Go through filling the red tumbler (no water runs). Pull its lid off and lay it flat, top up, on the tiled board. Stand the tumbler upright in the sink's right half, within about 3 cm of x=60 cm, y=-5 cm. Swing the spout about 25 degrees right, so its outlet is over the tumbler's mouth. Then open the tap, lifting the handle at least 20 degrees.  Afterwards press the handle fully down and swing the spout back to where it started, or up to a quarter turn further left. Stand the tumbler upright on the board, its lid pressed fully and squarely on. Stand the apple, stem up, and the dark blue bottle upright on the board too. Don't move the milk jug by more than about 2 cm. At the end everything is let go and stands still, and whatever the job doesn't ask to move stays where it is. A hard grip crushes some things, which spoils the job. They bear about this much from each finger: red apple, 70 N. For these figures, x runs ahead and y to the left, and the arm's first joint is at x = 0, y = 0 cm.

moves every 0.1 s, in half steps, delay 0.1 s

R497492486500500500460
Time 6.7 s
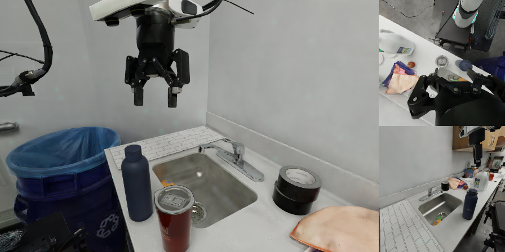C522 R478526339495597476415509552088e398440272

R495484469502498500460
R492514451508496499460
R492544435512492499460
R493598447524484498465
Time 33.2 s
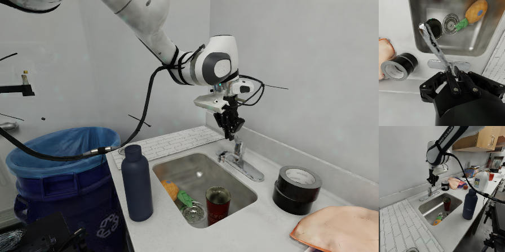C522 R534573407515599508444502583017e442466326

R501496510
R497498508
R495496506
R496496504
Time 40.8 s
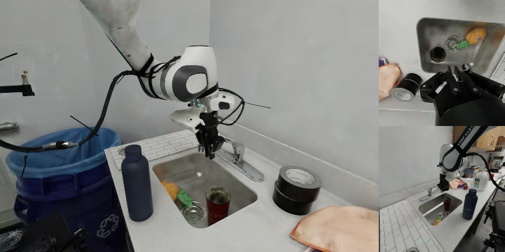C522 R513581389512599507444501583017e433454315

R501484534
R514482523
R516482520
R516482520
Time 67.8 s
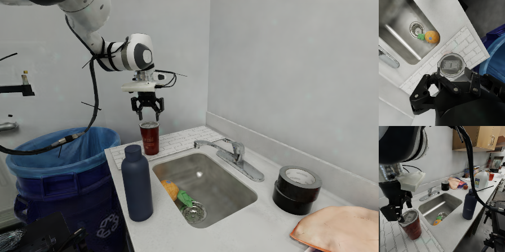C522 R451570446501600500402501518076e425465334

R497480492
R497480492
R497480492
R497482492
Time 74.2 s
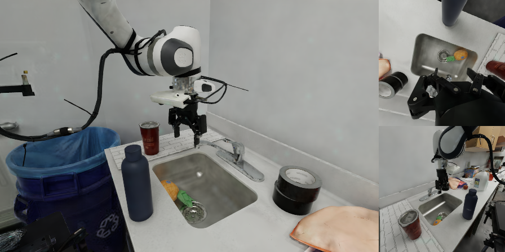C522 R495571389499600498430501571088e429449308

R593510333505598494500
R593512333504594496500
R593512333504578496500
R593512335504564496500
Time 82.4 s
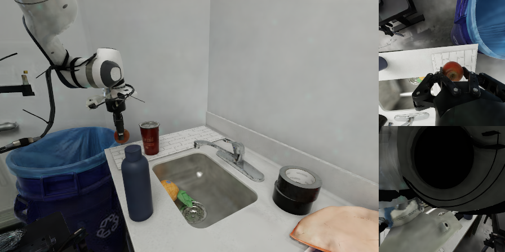C522 R420582434497600502458497591063e415458329

R503592623495504493490
R519598580493504491490
R522592548493504491490
R518566526495504490490
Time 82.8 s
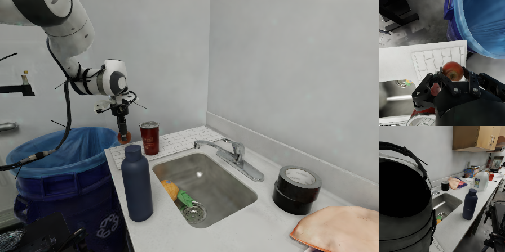C522 R417594450496600502458497591063e416472342

R511542515495502490490
R509526511497502490490
R507518509499502488490
R510514505499502488490
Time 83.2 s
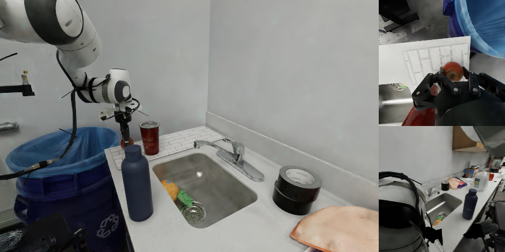C522 R418601452495600500459498591063e417478347

R510510503499502488490
R510506505499502490490
R510504505499502490490
R510504505499502490490
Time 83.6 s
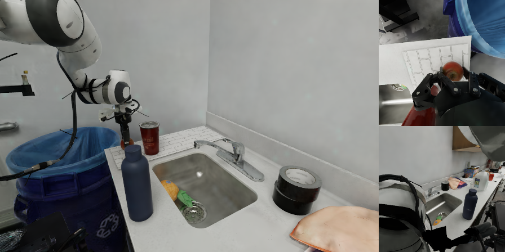C522 R418602452496600500459498591063e417479347

R506504503499502490490
R502504502499502494490
R502502500
hold
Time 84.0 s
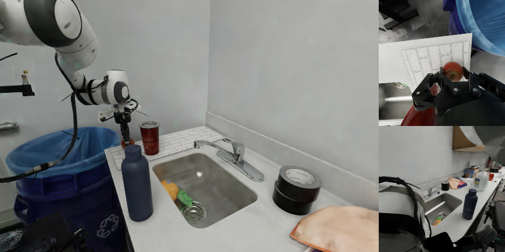C522 R419603453500600500459500591063e416479348

R502502496
R502502496
R503502494
R503502494
R501502494
R500502496
R500502496
hold
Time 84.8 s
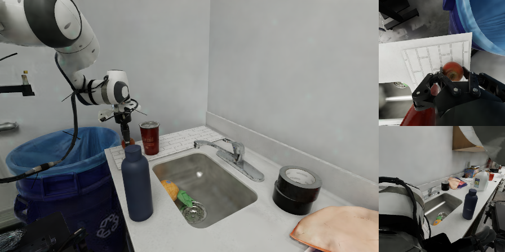C522 R419603453501600500460500591063e415479348

R500502498500500500525
R500500498500500500525
R500500498500500500525
R500500500500498500518
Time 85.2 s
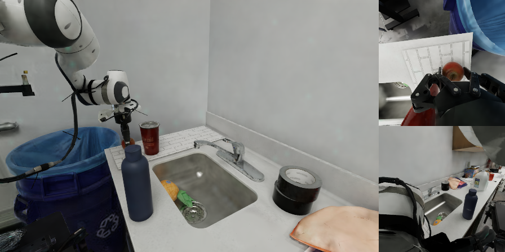C522 R419603452501600499460501592074e415480348

R498472502502498500509
R498444502
R500398496
R501358486
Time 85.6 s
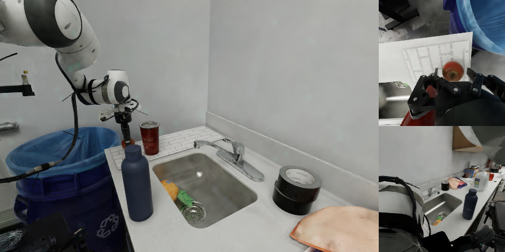C522 R420601453501600499460501592088e416478347

R513338449
R520334413
R532362368500498504478
R539390335499498506478
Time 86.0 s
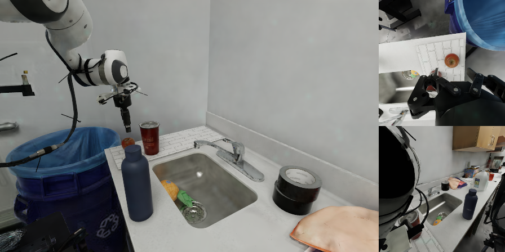C522 R424580450503600500460501592086e415468339

R541412313499498506481
R541424303499496506492
R539428303503496506500
R539428305505496507500
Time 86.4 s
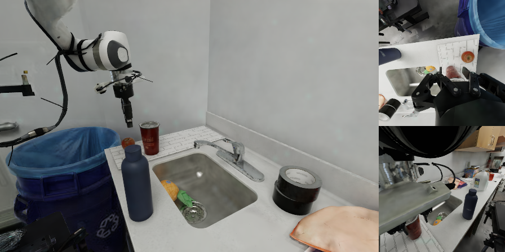C522 R433567428503600497460504592065e415453321

R541430309508498505500
R543432311508498503500
R545434313508498503500
R543438313508498505500
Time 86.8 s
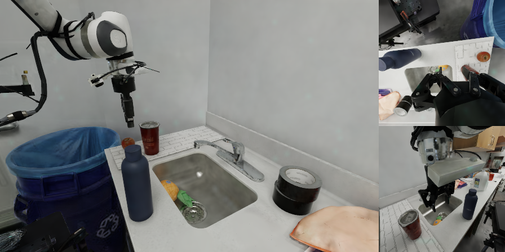C522 R443558403502600497460504592066e411443300

R543442313508498505500
R541446313508498505500
R538460321508496505500
R535470326508496505500
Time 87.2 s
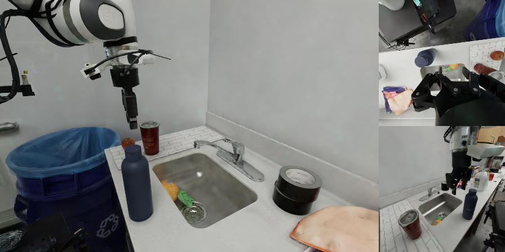C522 R453549378502600497461504592066e404440279

R524498360508496503500
R516522391506496501500
R502526432504494500500
R495522465504494498500
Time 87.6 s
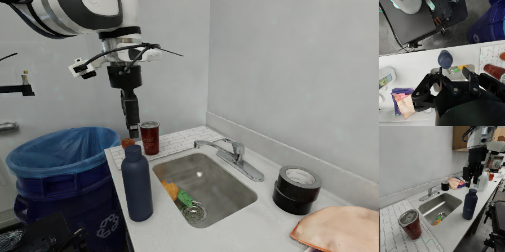C522 R459548358500600498461502592066e398441264

R497512488506494499500
R500506496506496499500
R502504498506496499500
R502504498506496499500
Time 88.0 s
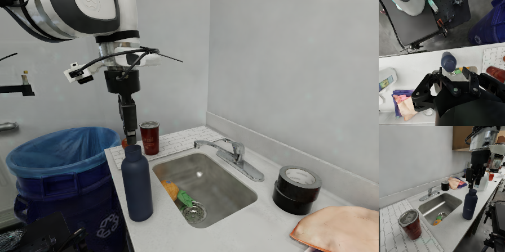C522 R458549355500600497461503592066e396442262

R500504498506496499500
hold
hold
hold
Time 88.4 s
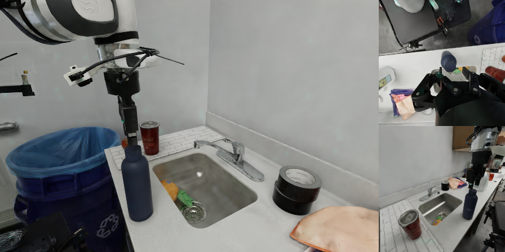C522 R458550355500600499459501591066e396442261

hold
hold
hold
hold
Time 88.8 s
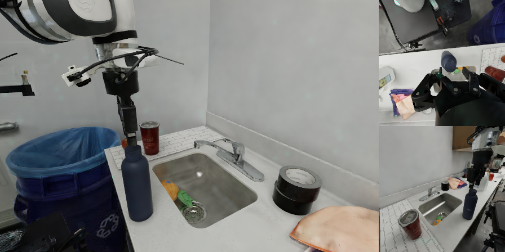C522 R458550355501600500459500591066e395442261

R504526502
R508550503
R508568501
R506574501
R504562502
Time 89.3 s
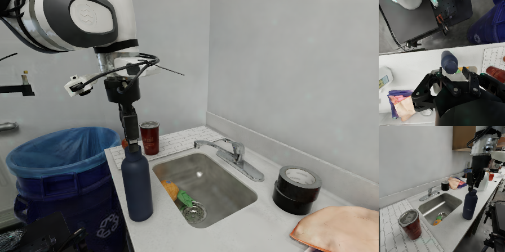C522 R459555355501600501459500591066e397442262

R502546504
R501524506
R501510506
R502502504500500500460
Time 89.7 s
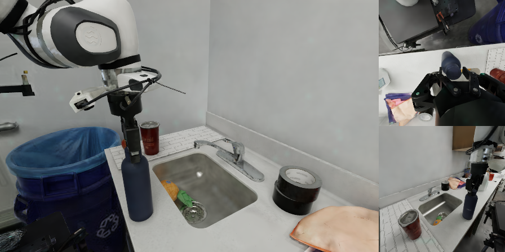C522 R459561354501600500459500591066e399441266

R502502504500500500460
R502502504500500500460
R502502504500500500460
R500502504498500500460
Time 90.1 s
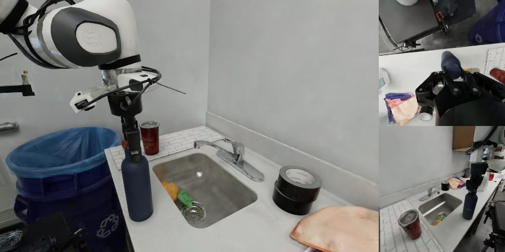C522 R459561355501600501459500591042e399441266

R500502502498500500460
R499478506498500500460
R497454508
R478426540498498500490
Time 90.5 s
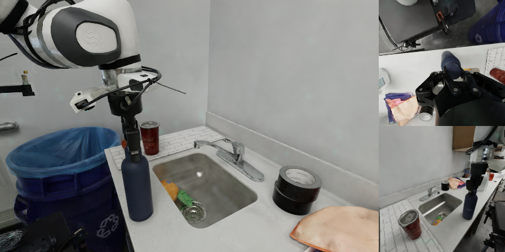C522 R459561355501600501459500591042e399441266

R457402573498494500490
R430402610500486502490
R410414637500482502490
R402436650498478502490
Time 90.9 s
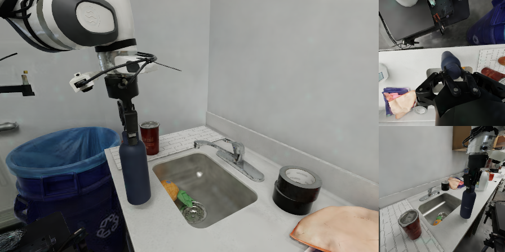C522 R455552364502600501454500589042e398441267

R402456656496476504490
R406472660494474503490
R409480665493474505490
R415486669493476505490
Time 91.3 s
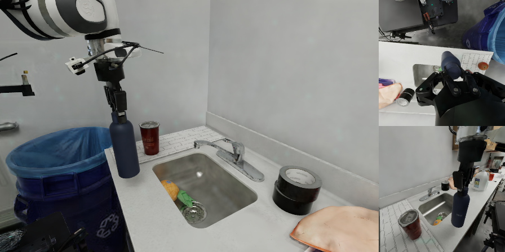C522 R441546385503600503440499580042e401440276

R417488673493478505490
R428494676493486505490
R440498681494492503490
R472518664494498501490
